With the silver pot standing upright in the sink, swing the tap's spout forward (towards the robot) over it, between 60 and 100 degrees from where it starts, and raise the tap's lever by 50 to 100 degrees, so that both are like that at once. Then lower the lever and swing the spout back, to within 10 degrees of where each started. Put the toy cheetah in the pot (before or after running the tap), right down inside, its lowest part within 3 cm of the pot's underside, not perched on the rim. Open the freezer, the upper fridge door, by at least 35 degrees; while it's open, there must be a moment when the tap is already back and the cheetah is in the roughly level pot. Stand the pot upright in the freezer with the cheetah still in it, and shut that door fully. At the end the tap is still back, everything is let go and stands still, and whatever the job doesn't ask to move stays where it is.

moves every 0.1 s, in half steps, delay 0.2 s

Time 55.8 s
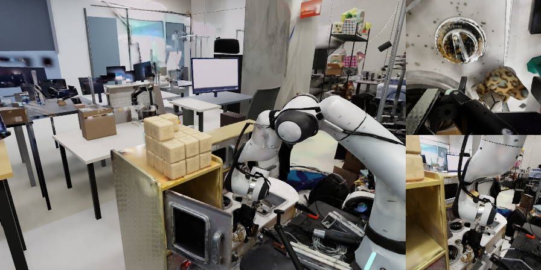C519 R543711491474595482558501418078e578551446

hold
R502498500500500500460
R502498500500500500460
R500498500500500500460
R500498500500500500460
R502498500500500500460
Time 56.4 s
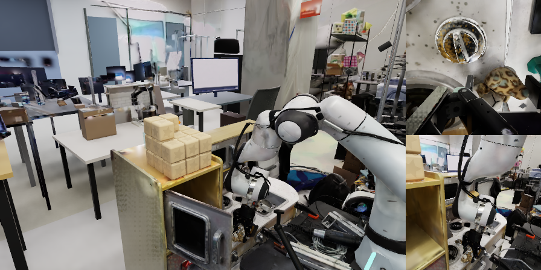C519 R543711491474595482557501418055e578551446

R500498500500500500460
R502498498500500500463
R500498498500500500463
R500498498500500500463
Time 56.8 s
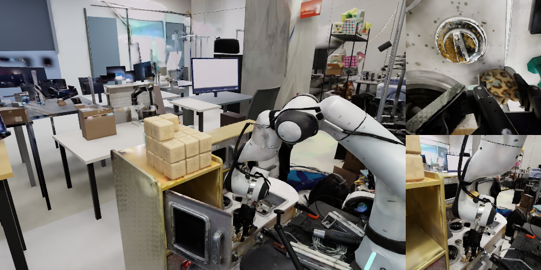C519 R543711491474595482557501418038e578550445

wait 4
R502458498
R502420498
R513388518500504498490
R528368536499508496490
R555398572497518494490
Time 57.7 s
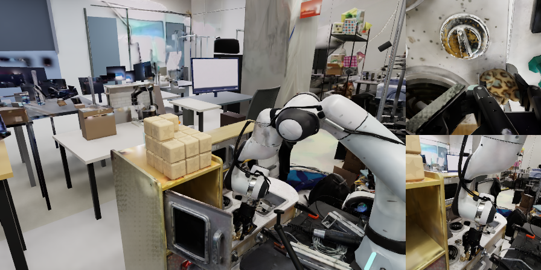C519 R542705493473595484558502418038e580547445

R578434600495526495490
R596474622493532495490
R604500636493534493490
R600512645493534493490
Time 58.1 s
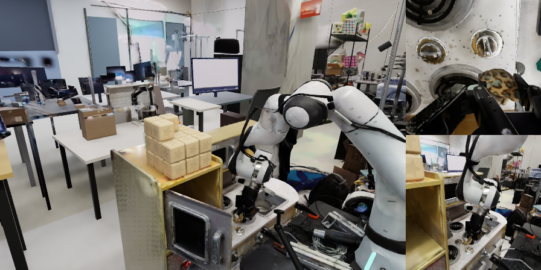C519 R550692507473596489549504413038e585539446

R589518655493534493490
R582524658493534493490
R578528659495534493490
R578530657494532491490
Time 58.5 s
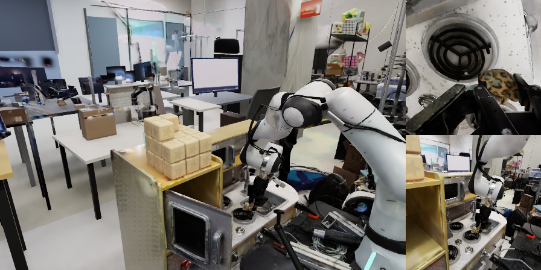C519 R564691526472596493534503406038e589542454

R577530653494532491490
R566528637494528491490
R557528620495524493490
R537526587495516493490
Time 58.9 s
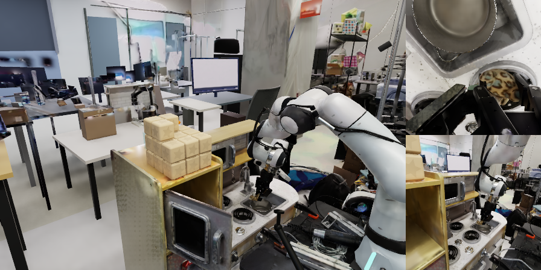C519 R578692552473596499516503401038e593551465

R525524561493512493490
R510520533493506493490
R502516514493504493490
R499514504493500495490
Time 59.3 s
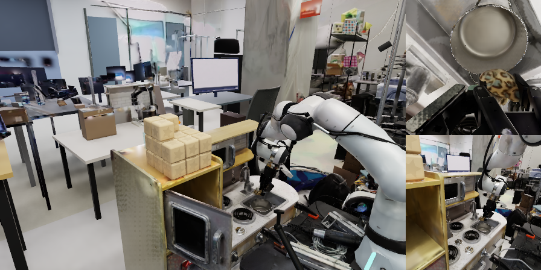C519 R584694563473596501508504400038e595557470

R500512500493500495490
R502510498493500495490
R504510497493500495490
R504510499493500495490
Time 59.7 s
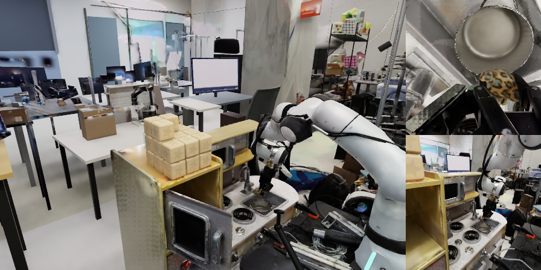C519 R583694564473596501508503400038e595559471

R504508501
R502504502
hold
hold
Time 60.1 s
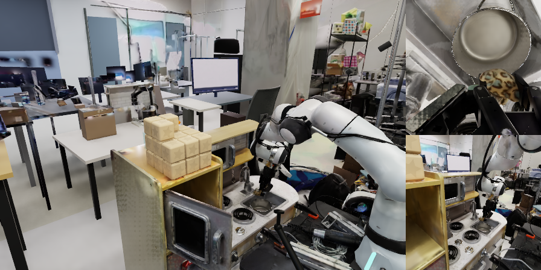C519 R584696564476597498508500400038e595560471

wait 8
R500530498
R502562500
R502592500
R501612506
